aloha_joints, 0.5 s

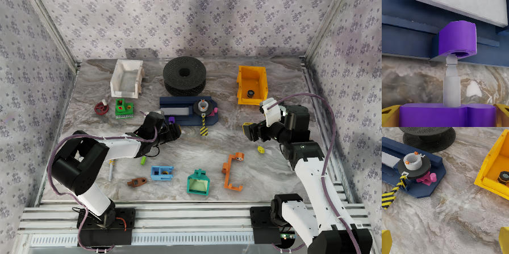R joints 3 51 37 -21 -23 -15, 290 -227 194, 74 41 -53, 49 -87 -1, 79. L joints -34 95 39 10 0 -43, 332 92 35, 58 -37 -73, 3 -88 47, 62. Camera -161 -6 947, 49 1 -87, -1 -100 -1
[-0.596, 1.663, 0.674, 0.179, 0.005, -0.755, 0.67, 0.044, 0.891, 0.654, -0.373, -0.403, -0.262, 0.85]

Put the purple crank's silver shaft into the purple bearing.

[-0.600, 1.651, 0.668, 0.182, 0.016, -0.769, 0.54, 0.044, 0.891, 0.654, -0.373, -0.403, -0.262, 0.86]
